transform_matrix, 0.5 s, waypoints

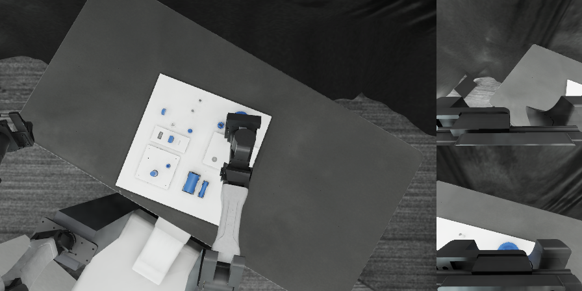R 587 -61 29, 76 31 -58, 38 -93 0, 42. L 274 451 221, 60 44 -67, 57 -82 -3, 74. Camera 442 -57 1194, 4 2 -100, 47 -88 0
right matrix: 0.537 0.375 0.756 0.587 0.215 -0.927 0.307 -0.061 0.816 -0.002 -0.578 0.029; gripper: 0.042
left matrix: 0.567 0.567 0.597 0.274 0.365 -0.823 0.435 0.451 0.738 -0.029 -0.674 0.221; gripper: 0.074

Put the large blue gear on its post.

right matrix: 0.530 0.364 0.766 0.588 0.210 -0.931 0.297 -0.060 0.822 0.003 -0.570 0.030; gripper: 0.041
left matrix: 0.568 0.567 0.597 0.275 0.366 -0.823 0.434 0.451 0.738 -0.028 -0.675 0.221
